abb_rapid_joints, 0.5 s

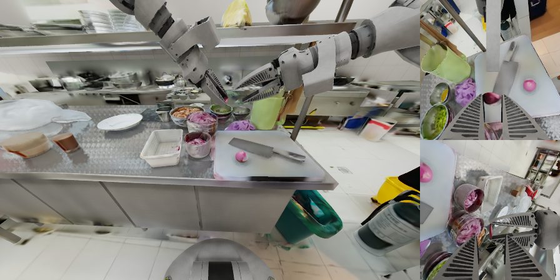R joints 11 -73 -24 -108 11 53 60, 473 -81 1120, 36 82 -45, -28 56 78, 51. L joints -107 44 132 -107 -75 17 -50, 495 -16 1096, 26 -60 -75, -89 15 -43, 34. Base. Camera 46 25 1209, 84 2 -54, 1 -100 -2
T_ROB_R: MoveAbsJ [10.6,-72.9,-24.2,-107.8,10.6,53.2,59.8], vmax, fine, tool0;
T_ROB_R: g_MoveTo 50.7;
T_ROB_L: MoveAbsJ [-106.6,44.0,132.1,-106.7,-74.9,17.4,-50.4], vmax, fine, tool0;
T_ROB_L: g_MoveTo 34.2;
Set_base [0.0,0.0,0.0];

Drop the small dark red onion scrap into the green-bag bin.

T_ROB_R: MoveAbsJ [10.6,-71.8,-24.5,-108.5,9.3,52.1,59.7], vmax, fine, tool0;
T_ROB_R: g_MoveTo 44.8;
T_ROB_L: MoveAbsJ [-106.6,44.3,131.5,-107.0,-75.3,17.1,-50.2], vmax, fine, tool0;
T_ROB_L: g_MoveTo 29.9;
